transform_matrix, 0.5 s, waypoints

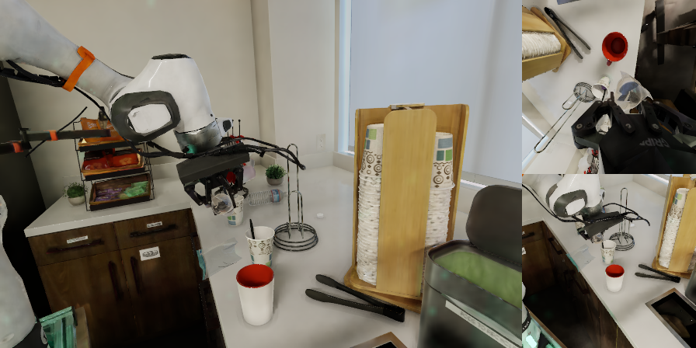R 435 10 259, 29 15 -95, -91 35 -22, 45. Camera 161 -549 503, 55 79 -27, 81 -58 -7
matrix: -0.299 -0.911 0.285 0.435 -0.925 0.350 0.146 0.010 -0.233 -0.220 -0.947 0.259; gripper: 0.045

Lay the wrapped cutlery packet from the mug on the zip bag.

matrix: -0.509 -0.733 0.451 0.488 -0.587 0.679 0.441 0.164 -0.630 -0.040 -0.776 0.115; gripper: 0.005
